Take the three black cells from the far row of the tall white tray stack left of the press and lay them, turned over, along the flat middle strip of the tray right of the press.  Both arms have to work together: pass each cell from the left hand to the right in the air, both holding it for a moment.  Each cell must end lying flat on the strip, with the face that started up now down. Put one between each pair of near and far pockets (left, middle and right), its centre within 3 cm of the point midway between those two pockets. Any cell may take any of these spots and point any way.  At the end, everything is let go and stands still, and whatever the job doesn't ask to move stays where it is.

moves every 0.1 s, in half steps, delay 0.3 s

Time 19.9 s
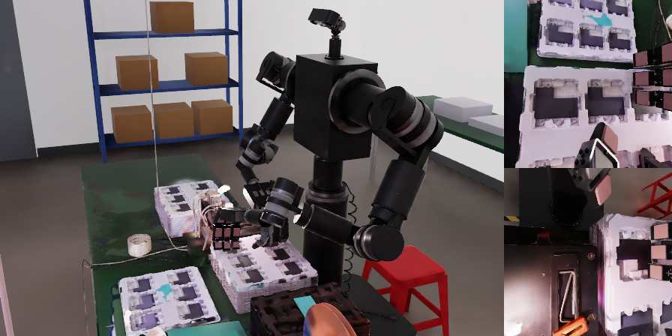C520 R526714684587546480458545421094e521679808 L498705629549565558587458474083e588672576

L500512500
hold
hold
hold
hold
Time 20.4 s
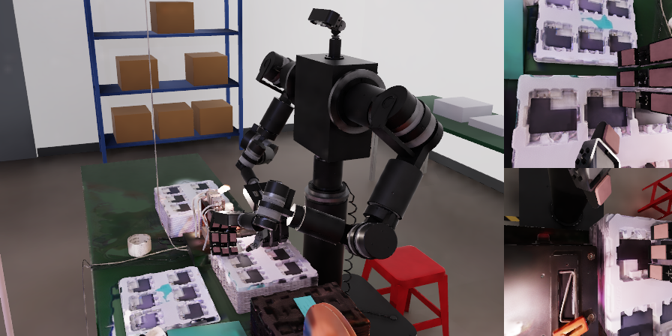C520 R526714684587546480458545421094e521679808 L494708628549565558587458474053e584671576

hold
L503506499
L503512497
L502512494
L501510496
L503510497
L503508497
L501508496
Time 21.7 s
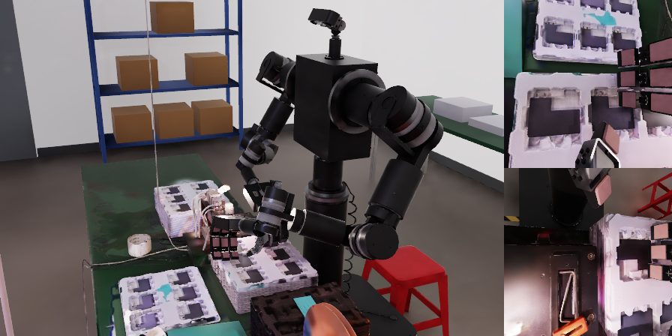C520 R526714684587546480458545421094e521679808 L494712627549565558587458474053e586671576

L502506501
L500504500
L502504501
L504504501
L504504501
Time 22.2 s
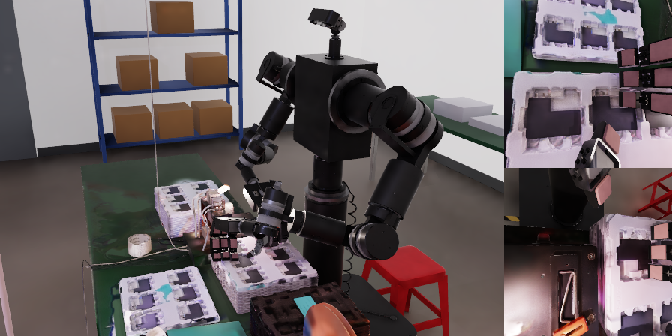C520 R526714684587546480458545421094e521679808 L494713627549565558587458474053e586671577

L504504501
L506502502
L506502500
L504502499
hold
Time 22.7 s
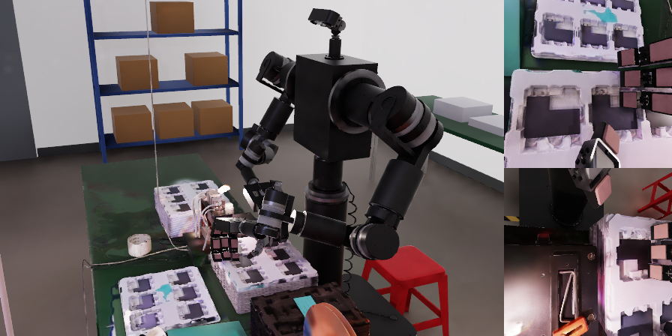C520 R526714684587546480458545421094e521679808 L495714627549565558587458474053e586671577

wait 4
L504500501
L504502501
hold
hold
hold
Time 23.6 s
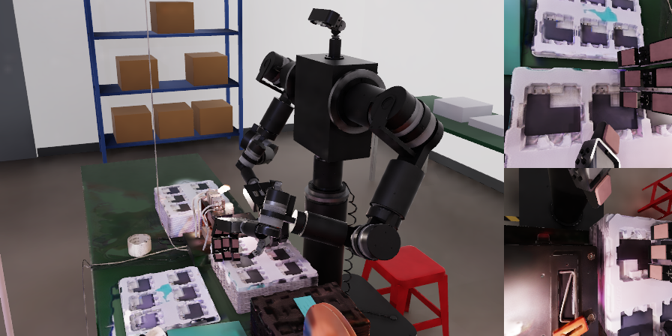C520 R526714684587546480458545421094e521679808 L496714627549565558587458474053e587672577

hold
L504498501
L504496501
L504496501
L504494501
L504492501
L504492501
L504492501
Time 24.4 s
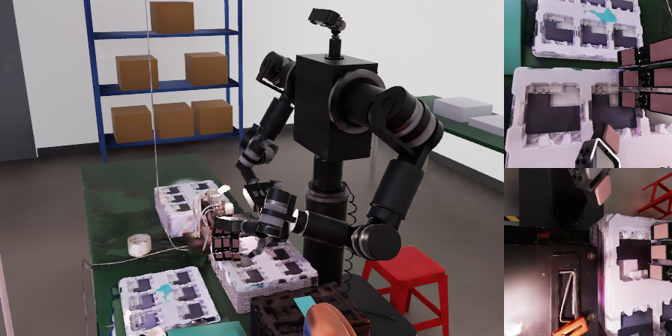C520 R526714684587546480458545421094e521679808 L496713627549566558587458474053e588672577

L506492500
L504496499
hold
hold
hold
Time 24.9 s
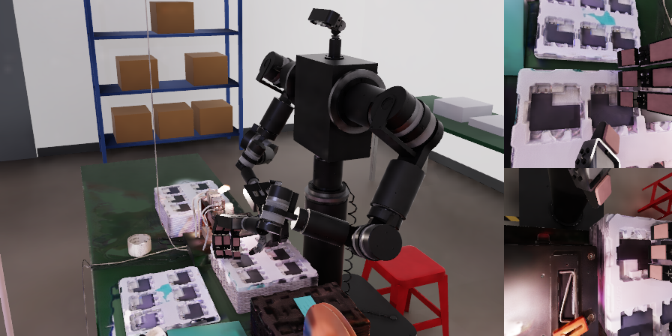C520 R526714684587546480458545421094e521679808 L496711627548566558587459474053e588672576

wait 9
L504496501
L506492502
L506492502
L508494503
L506498502
L504500501
L504502501
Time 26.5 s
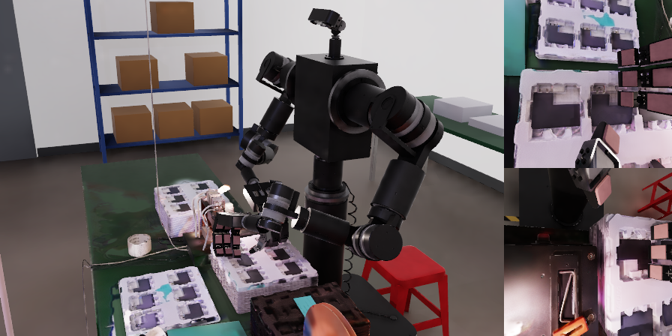C520 R526714684587546480458545421094e521679808 L497709627548566558587459474053e588672576

L504502501
L504500501
L504500501
L504502501
L504502501
L504500501
L504500501
L504502501
L504502501
L504502501
L506500502
L509500503
L509500503
L511498504
L515496505
L515498505
L513500505
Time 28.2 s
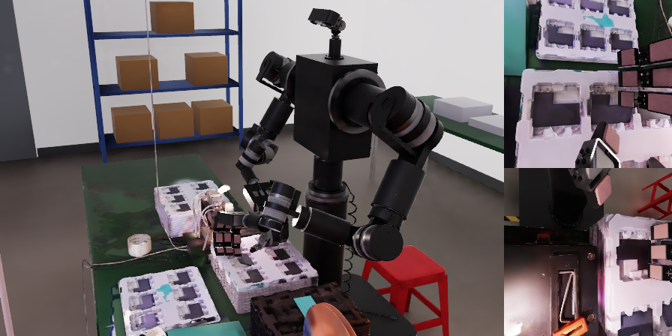C520 R526714684587546480458545421094e521679808 L497708627548566558587459474053e588672576

L500500500500500500500
L500500500500500500500
L511498506
L504502501
hold
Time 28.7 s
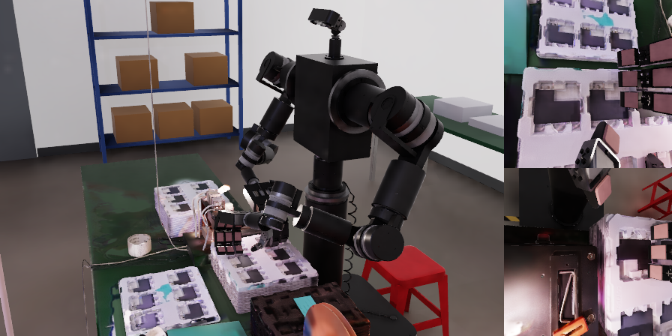C520 R526714684587546480458545421094e521679808 L498708628549565558587458474053e589672576

hold
hold
L491492495500500500530
L482486491500502500530
L487490495500502500508
L489500496
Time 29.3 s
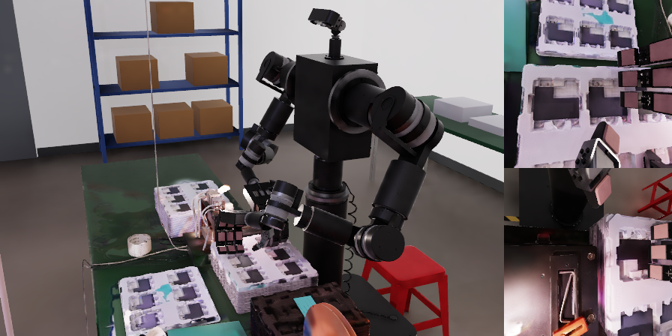C520 R526714684587546480458545421094e521679808 L499707628549565558587458474064e589672576

L485506495
L487504495
L494506498500500500471
L500512500500500500471
L500514500
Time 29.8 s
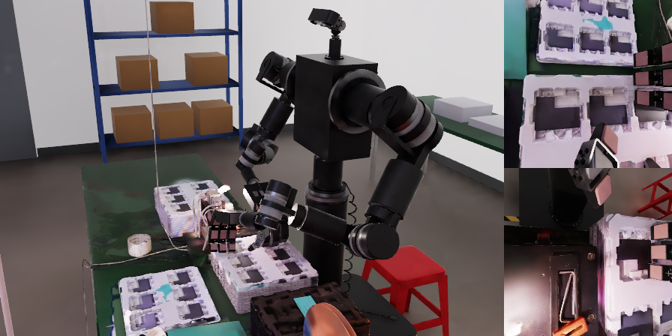C520 R526714684587546480458545421094e521679808 L495707627550565558587458473083e585670575

L500514500
L502512501
L502510501
L500510500
L500508500
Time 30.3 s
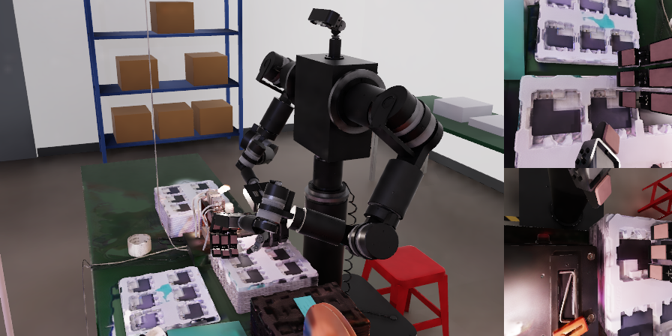C520 R526714684587546480458545421094e521679808 L494710626549565557587458473053e585671576

L501506503
L499506502
L500508500
L502508501
L500506500
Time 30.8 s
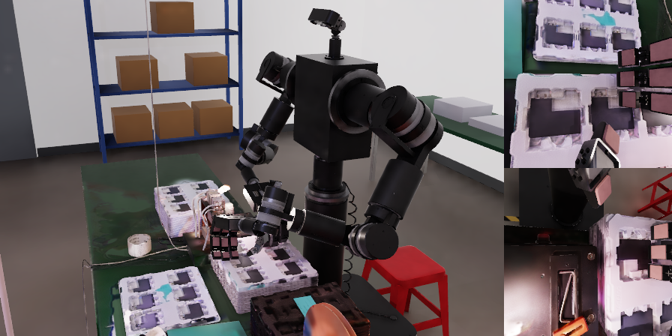C520 R526714684587546480458545421094e521679808 L494712626549565558587458473053e585671576

L500506500
L502504501
L502504501
L502504501
L504504501
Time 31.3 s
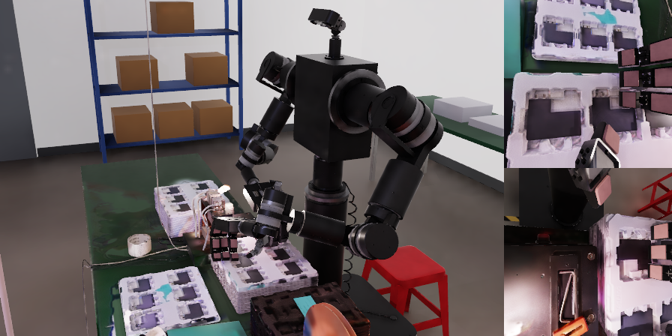C520 R526714684587546480458545421094e521679808 L494713626549565558587458473053e585671576

L504504501
L504502501
L504502501
L506502502
L506502502
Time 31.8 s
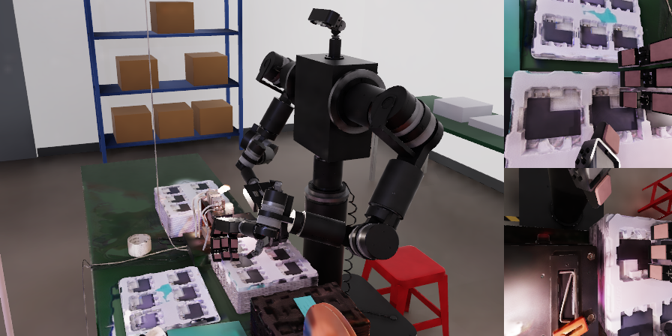C520 R526714684587546480458545421094e521679808 L495714627549565558587458473053e586671577

L504502499
L504502499
hold
hold
hold
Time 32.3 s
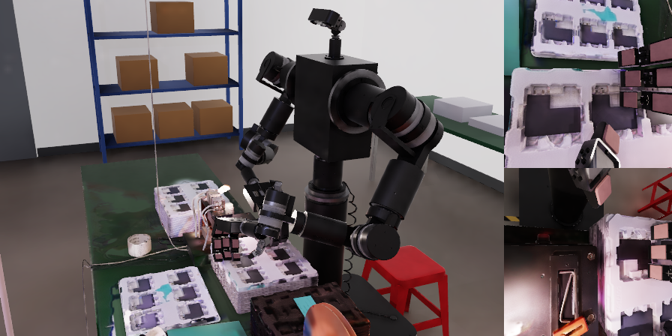C520 R526714684587546480458545421094e521679808 L496714627549565558587458473053e587672577

hold
L502498501
L502496501
L502494501
L504494501
L504494501
L504494501
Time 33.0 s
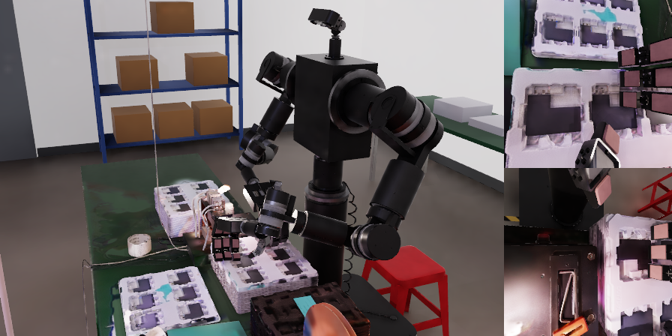C520 R526714684587546480458545421094e521679808 L496714627549565558587458473053e587672577

L504494501
L504492501
L504492501
L504492501
L506492502
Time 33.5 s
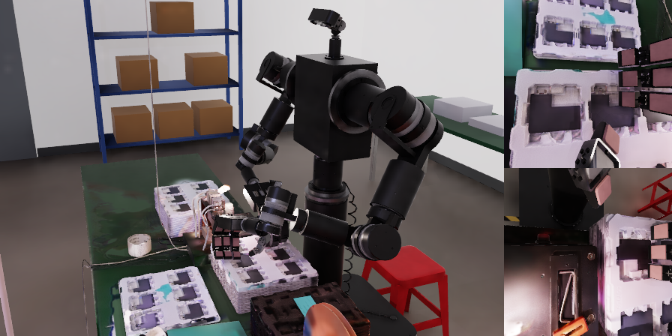C520 R526714684587546480458545421094e521679808 L496712627549566557587459473053e587672576

L506492502
L504496501
hold
hold
hold
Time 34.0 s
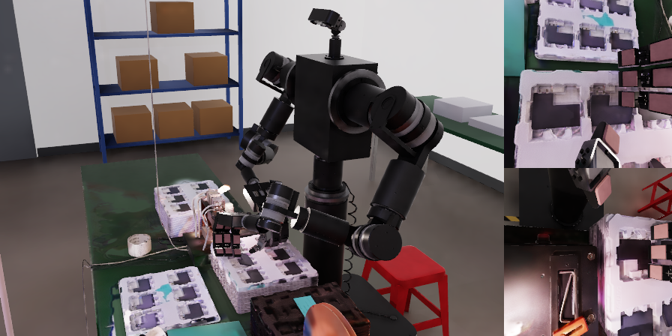C520 R526714684587546480458545421094e521679808 L497709627549566557587459473053e587672576

L504498501
L504494501
L506494502
L508496503
L506498502
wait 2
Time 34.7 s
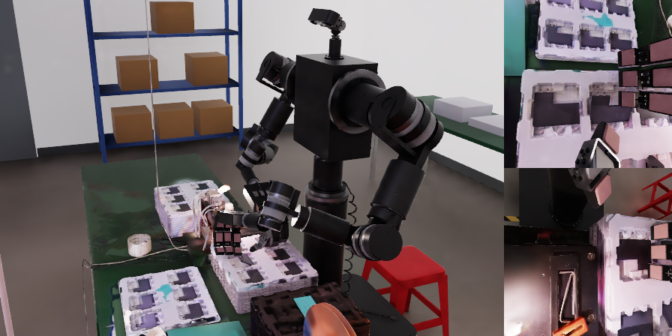C520 R526714684587546480458545421094e521679808 L497708628549566558587459473053e588672576

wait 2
L503500499
L504500499
L506500502
L506500502
L506500502
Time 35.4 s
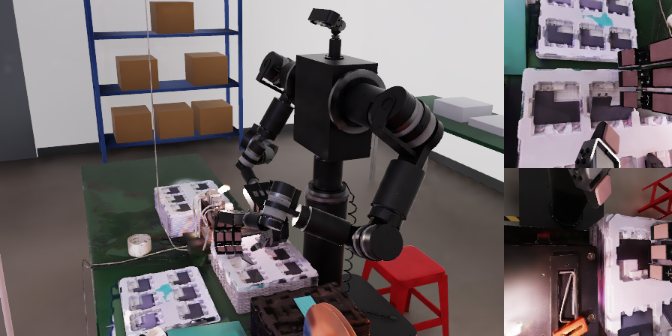C520 R526714684587546480458545421094e521679808 L498708628549565558587458473053e588672576

L506500502
L506500502
L506500502
L504500501
hold
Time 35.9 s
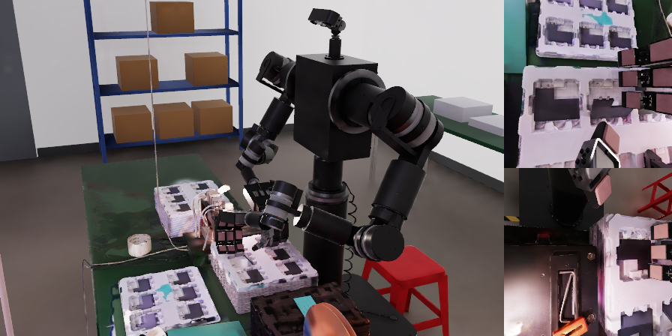C520 R526714684587546480458545421094e521679808 L499707628549565558587458473053e589672576

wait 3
L504500499
L504500499
L504500501
L506498502
L506498502
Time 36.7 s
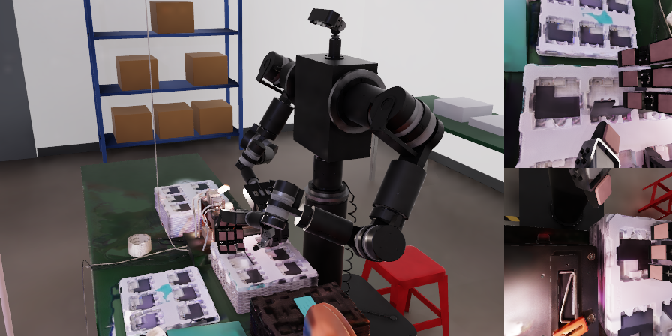C520 R526714684587546480458545421094e521679808 L500707628549565558587458473053e590672576

L504500501
L504500501
L506500502
L506500502
L504500501
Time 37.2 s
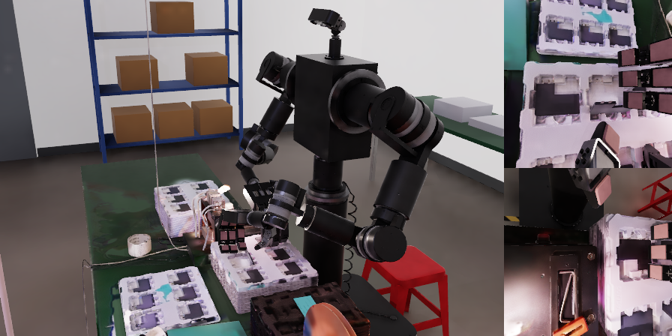C520 R526714684587546480458545421094e521679808 L501707629550565558587458473053e591673576

hold
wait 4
R497492501 L504500501
R497482501 L508500503
R497476503 L508502503
R495474507 L504500501
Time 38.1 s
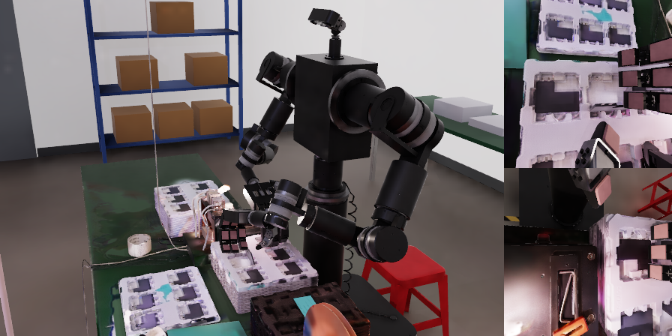C520 R526714684587546480458545421094e521679808 L502707629550565558587458473053e592673576

R497474508 L502500501
R497474508 L502500501
R495474509 L502500501
R495474509 L502500501
R495476507 L504500501
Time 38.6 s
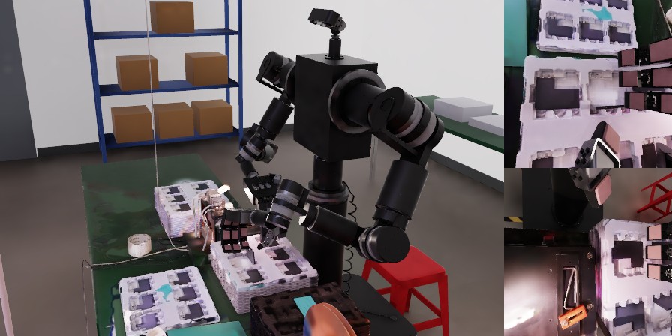C520 R526708686587546480458545421094e520679808 L503707630550565558587458473053e593673576

R494478511 L502498501
R492478516498500499500 L500496500
R492480516 L500496500
R492480516497500501500 L500496500
R494480517 L500496500
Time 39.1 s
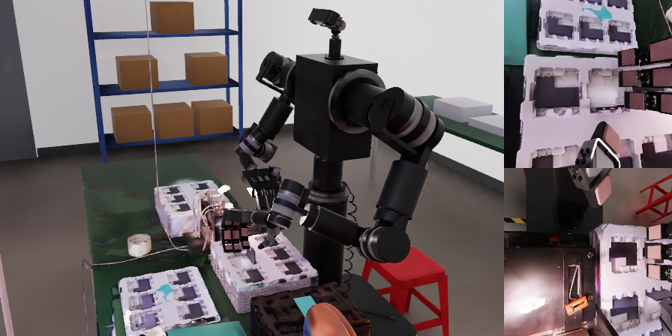C520 R524701689587546480458545421094e519679810 L504707630550565558587458473053e593673576

R494480517498502499500 L500496500
R492480516 L500496500
R493482519498500499500 L500494500
R493484519496502501500 L500494500
R491486520 L500494500
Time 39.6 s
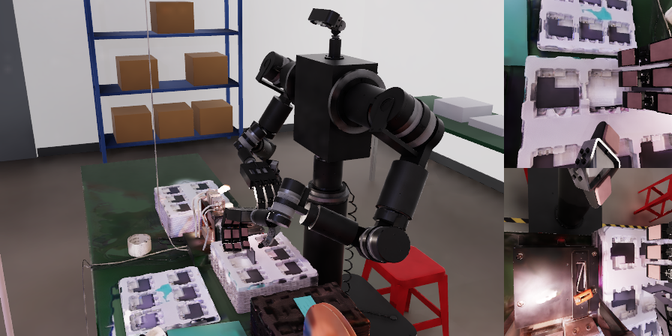C520 R523695693587545479458544420094e518679814 L504706630550565558587458473053e593673576

R492486521498500499500 L500494500
R491484520496502499500 L500494500
R490484522 L500494500
R492486521498500499500 L500494500
R491486520496502501500 L500498500499498502500
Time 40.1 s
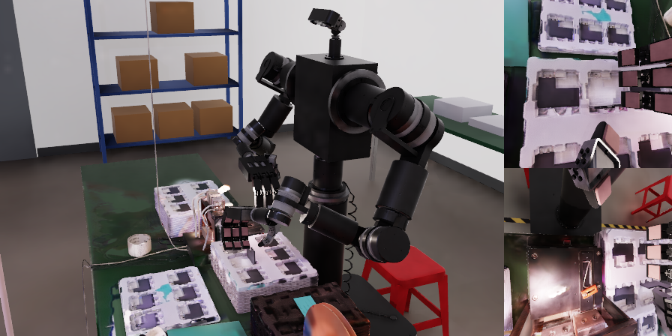C520 R521691699587544477457541420094e517678819 L504704630550565558587458473053e593673576

R490486522e510500519 L498502499500496506500
R490488522498500499500e510500514 L499502502502494507500
R491486520496502499500 L501502503502494505500
R490486522 L499502502500494506500
R490486522497502501500 L499502502500494506500
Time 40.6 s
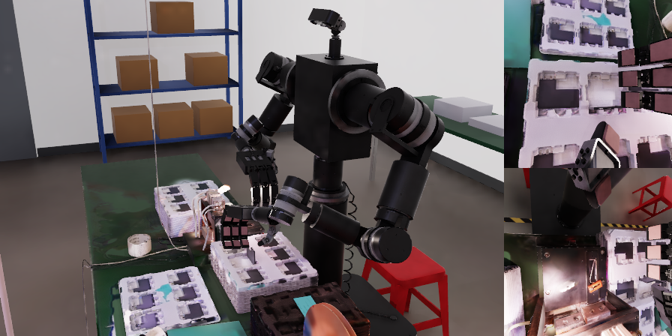C520 R518687705586543474456539419094e518678825 L504704630546566559588460475053e595674576

R488486521496502501500 L499504502502496507500
R488488521 L500504500502494505500
R488490521 L500504500501494504500
R486488520498500499500 L499506502500496506500
R486488520496502501500e512498515 L499506502502494507500
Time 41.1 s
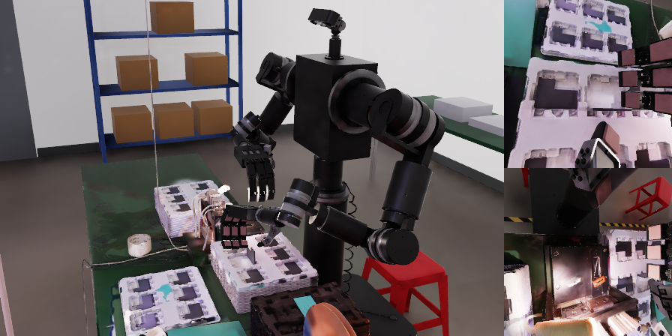C520 R516683710586542472455537418094e518677831 L503704630539568562592466480053e601675578

R486488520e515500512 L499506502502494507500
R488488521497502497500 L501506503502494505500
R486488520 L501506503502494505500
R486490520 L499506502500496506500
R486490520497500501500 L499506502500496506500
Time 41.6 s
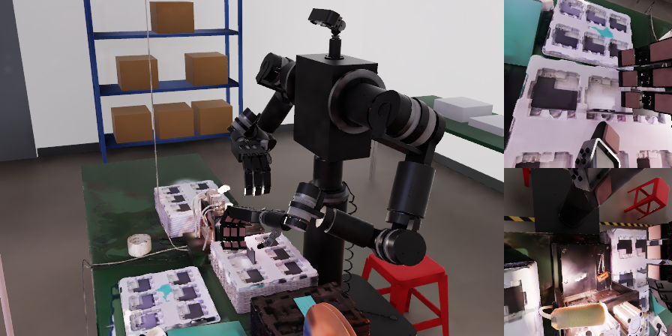C520 R512679716586541470455535418094e518676835 L502706630531570564595472485053e606677580

R484490520 L499506502502494505500
R484490522498502499500e507498509 L499508502502494505500
R484490520e512498509 L499508502500494506500
R487490519498502499500 L501506503502494505500
R484490520 L501506504502496505500
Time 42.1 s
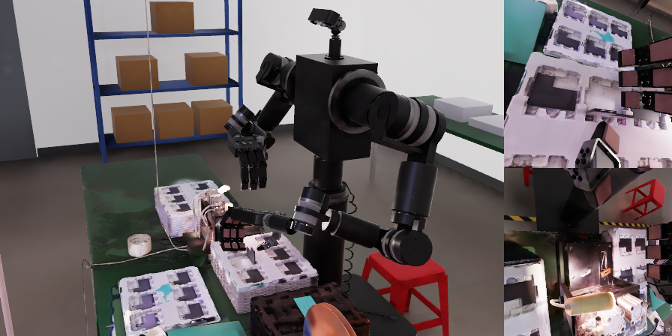C520 R508677722586541469454533417094e517674841 L502708630523571566597478489053e612678583

R484490520498502499500 L499508502500494506490
R484490520 L497510501502494507490
R484490520498500499500 L499510502502496505500e516500502
R482490519 L499510502501494504500
R482490521497502501500 L497510501500494506500
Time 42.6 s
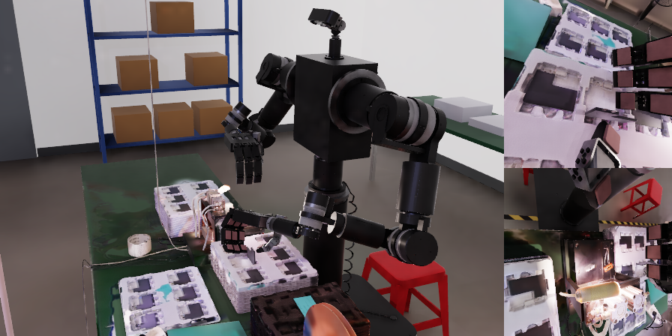C520 R504674727586540467453532418094e518673844 L501710631515572568599485495043e617678586

R482490521e508498507 L499510504502496505500
R484492520498500499500e505498504 L499510502502494505500
R485490518 L500506500501496503486
R484490520498502499500 L501502503502500501486
R482490519
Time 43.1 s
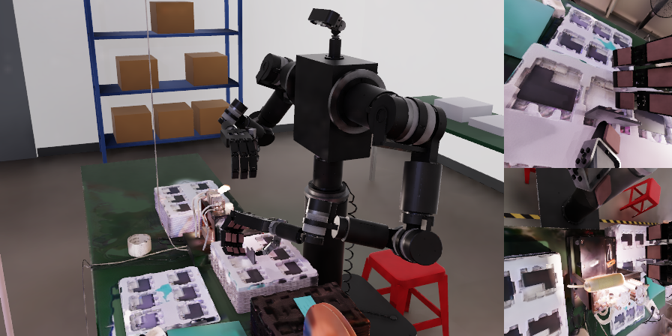C520 R500671733585539466453530417094e517671848 L500713631507572569600491500043e621679588

R484490520 L498498499
R489494513498502499500
R496498505 L500502500502508488494
L501506503507516475493
L494502498507516475494
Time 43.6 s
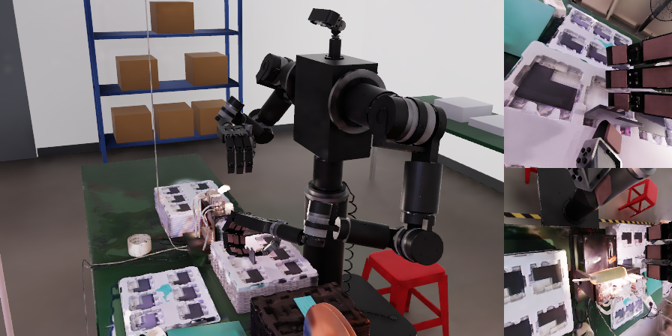C520 R496668738585538464452529417094e516669851 L500713631506571570600492501029e621678588

L494500498506516477494
L496500499506516477495
L496502499507516475494
Re504506489 L497502501507518475495
Re504506489 L497500501507518475494
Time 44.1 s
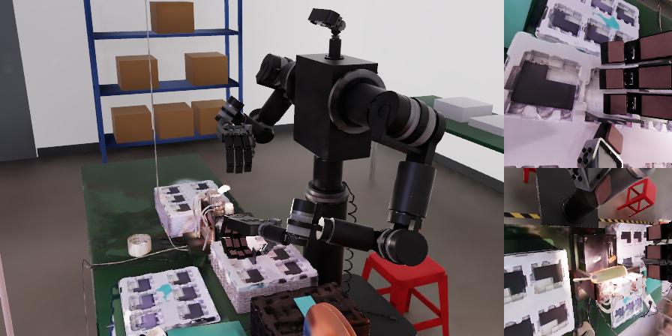C520 R496668738585538464452528417094e517669851 L501715631531562572594469485010e606677582

L498502499507516475500
L497500501509516476500
L497490501505508487500
L496480501e493494485
L500482500e501496485
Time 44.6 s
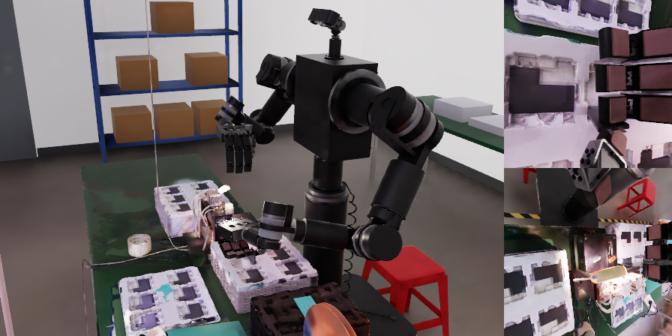C520 R496668738585538463452528417094e518670850 L501716632557545568579449468000e588672577

L501486498
L500486500
L500486500
L500488500
L500490500
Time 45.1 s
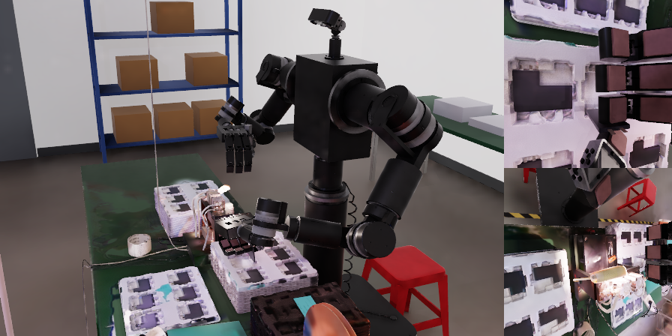C520 R496668738585538464452528417094e518670850 L501712632560542568577446465000e583670574

L500490500
L500490500
Re503504491 L500492500
Re504506489 L500492500
L500494500
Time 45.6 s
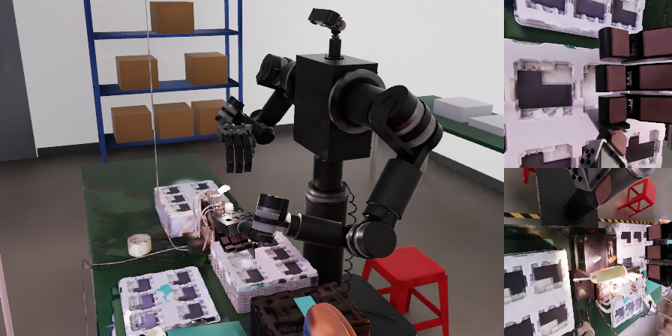C520 R496668738585538464452528417094e518670850 L501709632560542568577446465000e583669574

L500494500
L500494500
L500494500
L500494500
L500496500
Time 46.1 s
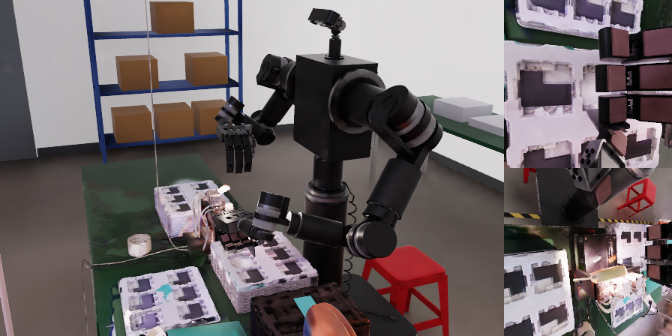C520 R496668738585538463452528417094e518670849 L501707632560542568577446465000e583669574

L500496500
L500494500
L500494500
L500496500
L500496500
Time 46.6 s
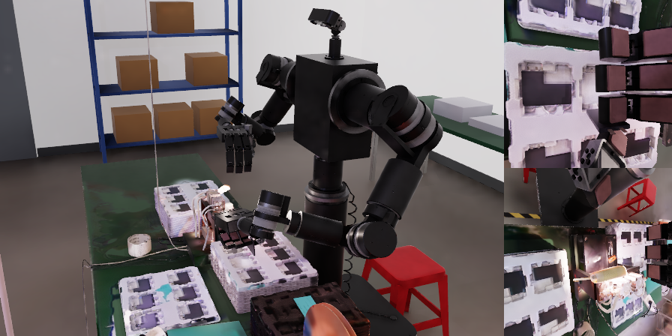C520 R496668738585538464452528417094e518670849 L501706632560542568577446465000e583669573

L500494500
L499496502
hold
Re502504490
Re502504490
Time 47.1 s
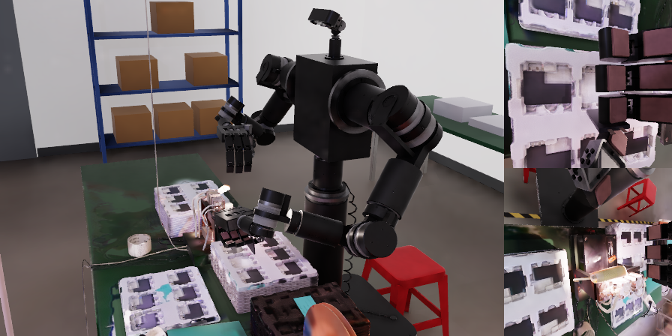C520 R496668738585538464452528417094e519670849 L501704632560543568577446465000e583669573

hold
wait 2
R471492492498500499500 L492460523497506520500
R442484483496500501500 L484420543494512538500
R435480480496502501500 L484412550493512542500
R437480481496502499500 L481412551492510544500
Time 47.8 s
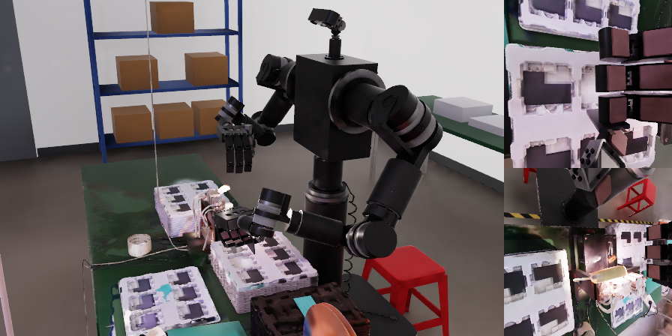C520 R494668738585538463452528417094e518671847 L500702633559545567578449465000e583669573

R437480479494502500500 L481418551494512545500
R437478479494502500500 L481422551493512542500e484494503
R443480471496502501500 L479432552493512542500e482494504
R446482461496502501500 L476442553492512544500
R453484455494502500500 L476450555493512542500
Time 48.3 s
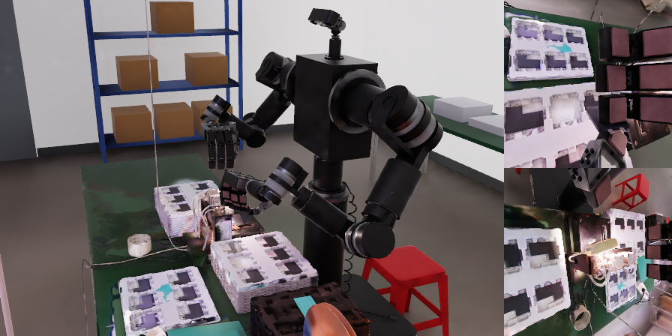C520 R477663733585535460451525417094e506670838 L495679646542571557589482458000e582670577

R461484450 L473456556493512542500
R470486442496502499500 L473466556494512540500
R474488437494502498500 L471474557493512542500
R487492436 L469480557493512542500
R497494433496500501500 L471484557494512540500e485496512
